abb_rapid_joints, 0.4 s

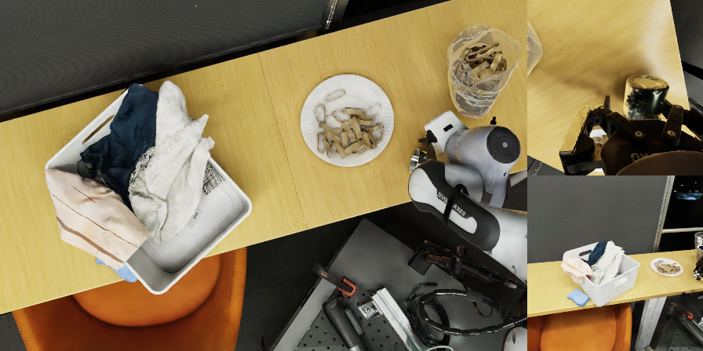R joints -75 40 17 -119 -1 157 -85, 331 -474 15, 15 9 -98, -41 91 2, 84. Camera 546 -154 1315, 5 -5 -100, -80 -60 -1
MoveAbsJ [-75.3,39.5,16.8,-118.7,-0.9,156.5,-85.4], vmax, fine, tool0;
g_MoveTo 84.1;

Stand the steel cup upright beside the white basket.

MoveAbsJ [-47.0,37.9,-6.1,-116.2,-18.6,148.7,-58.4], vmax, fine, tool0;
g_MoveTo 83.7;
